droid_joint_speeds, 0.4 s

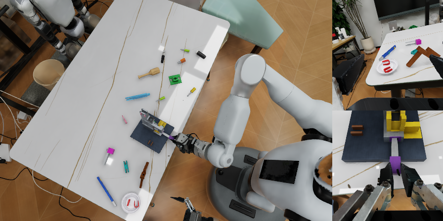R joints 42 77 -90 112 144 30 76, 502 10 32, 70 -7 -71, -10 -99 0, 17. L joints 106 -81 -48 -142 -7 8 0, 399 313 139, 100 9 -3, 8 -97 -24, 102. Camera 450 205 1100, 13 -28 -95, -91 -41 0

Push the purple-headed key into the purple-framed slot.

[0.00, -0.01, 0.00, -0.01, 0.00, -0.02, -0.01, 1.00, 0.00, 0.00, 0.00, 0.00, 0.00, 0.00, 0.00, 0.00]
